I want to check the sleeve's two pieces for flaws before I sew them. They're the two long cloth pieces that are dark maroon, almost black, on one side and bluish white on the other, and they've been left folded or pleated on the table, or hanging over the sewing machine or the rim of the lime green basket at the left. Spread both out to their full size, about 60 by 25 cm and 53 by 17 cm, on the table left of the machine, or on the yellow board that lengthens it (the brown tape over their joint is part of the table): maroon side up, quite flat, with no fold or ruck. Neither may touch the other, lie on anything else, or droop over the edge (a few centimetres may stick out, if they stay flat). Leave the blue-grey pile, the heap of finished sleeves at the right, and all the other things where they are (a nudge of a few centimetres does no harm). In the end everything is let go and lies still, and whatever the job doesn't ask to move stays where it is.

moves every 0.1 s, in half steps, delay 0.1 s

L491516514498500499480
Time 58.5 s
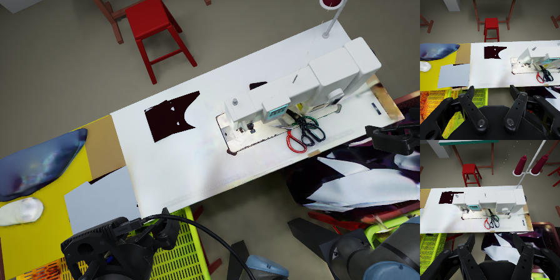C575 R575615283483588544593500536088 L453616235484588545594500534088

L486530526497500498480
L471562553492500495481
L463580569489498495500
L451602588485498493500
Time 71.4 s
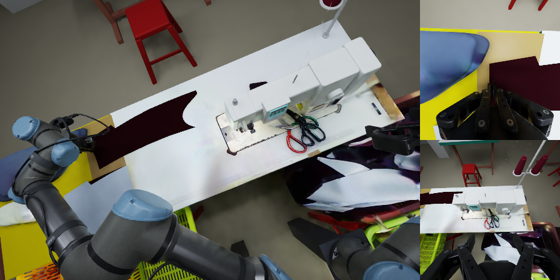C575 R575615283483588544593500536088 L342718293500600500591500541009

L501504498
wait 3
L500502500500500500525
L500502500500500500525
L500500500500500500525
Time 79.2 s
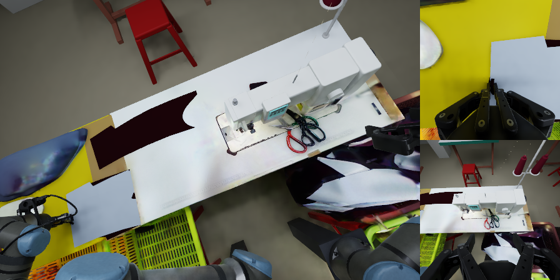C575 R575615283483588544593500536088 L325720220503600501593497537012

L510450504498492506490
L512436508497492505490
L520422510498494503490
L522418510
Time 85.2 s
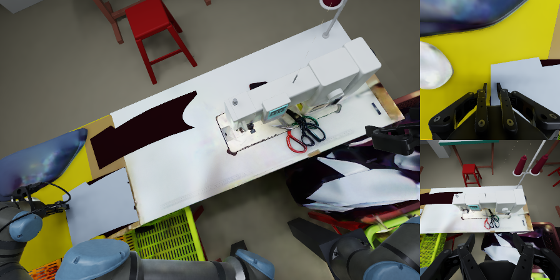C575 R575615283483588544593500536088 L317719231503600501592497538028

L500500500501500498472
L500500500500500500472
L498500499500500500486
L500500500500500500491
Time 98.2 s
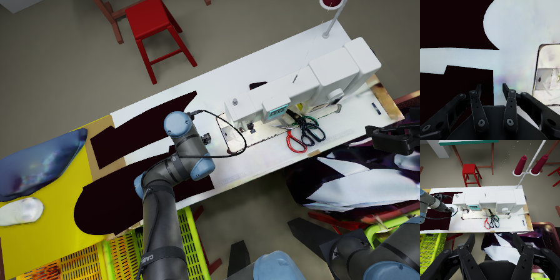C575 R575615283483588544593500536088 L460718292500600500594500535063

hold
hold
hold
hold
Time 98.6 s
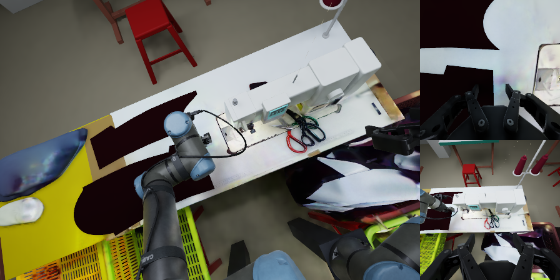C575 R575615283483588544593500536088 L460718292500600500594500535070

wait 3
L500480500
L500462500
L501430498
L502412497
L511392479
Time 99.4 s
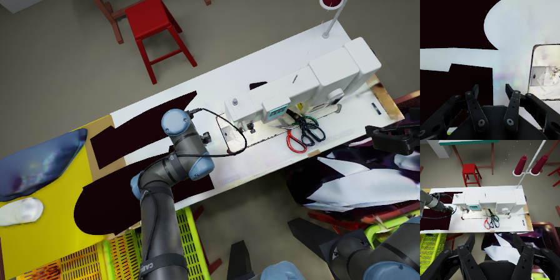C575 R575615283483588544593500536088 L461711291500600500594500535070

L522388462
L533380445
L538380436
L540378433500498500500
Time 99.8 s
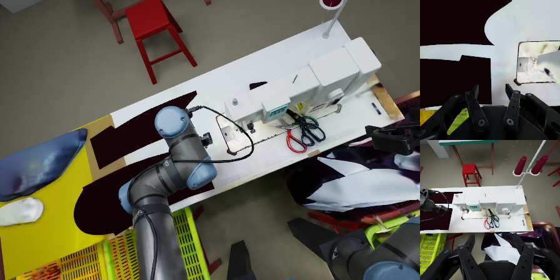C575 R575615283483588544593500536088 L465691283500600500594500535070

L540380433
L542380434
L541376436
L536388443
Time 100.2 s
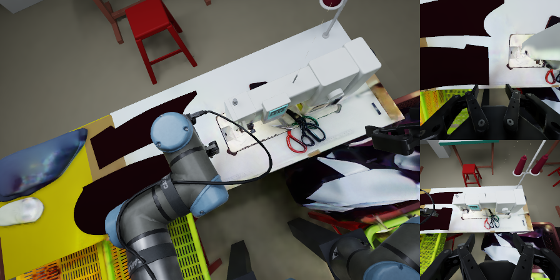C575 R575615283483588544593500536088 L472669271500600500593500536070

L531402448
L523432465
L515450476502498501500
L506476490
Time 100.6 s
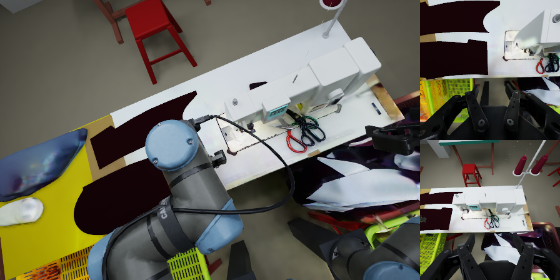C575 R575615283483588544593500536088 L478654262500600500593500536070

L502486497
L500496500
L500496500
hold
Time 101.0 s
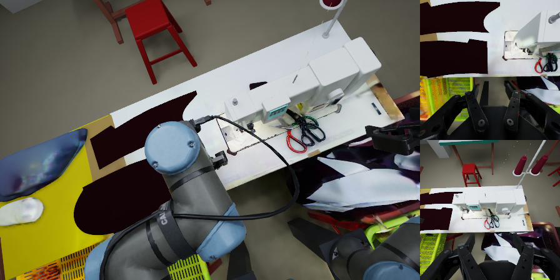C575 R575615283483588544593500536088 L478652261500600500593500537070

hold
hold
hold
hold
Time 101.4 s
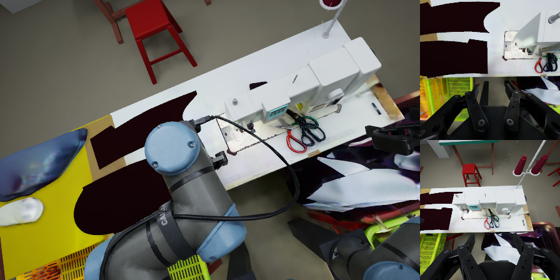C575 R575615283483588544593500536088 L478652261500600500593500537070

hold
hold
hold
hold
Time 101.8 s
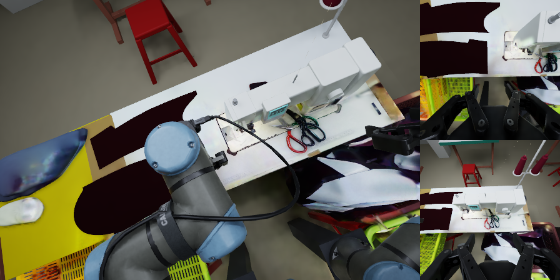C575 R575615283483588544593500536088 L478652261500600500593500537070

hold
hold
hold
hold
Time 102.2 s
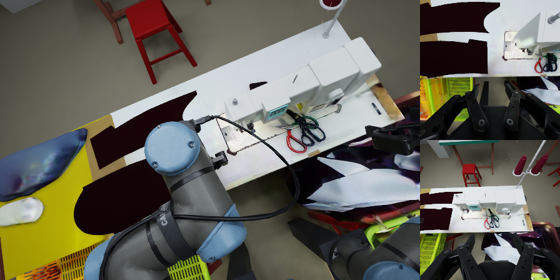C575 R575615283483588544593500536088 L478651261500600500593500537070

done
